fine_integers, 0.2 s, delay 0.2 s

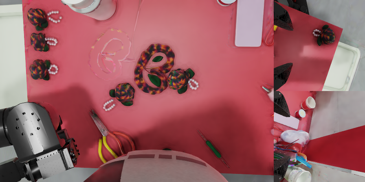R 264 -351 255, 79 18 -59, 23 -97 0, 92. L 32 274 77, -8 26 -96, 95 31 1, 79. Camera 282 -24 870, -15 12 -98, -1 -99 -12
26420,-35106,25475,-26959,-3115,-13681,9240,3165,27351,7676,-17043,-23624,-2413,7920

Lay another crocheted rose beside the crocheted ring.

26420,-35106,25475,-26959,-3115,-13681,9240,-3233,35674,7018,-19642,-20367,-3940,7921
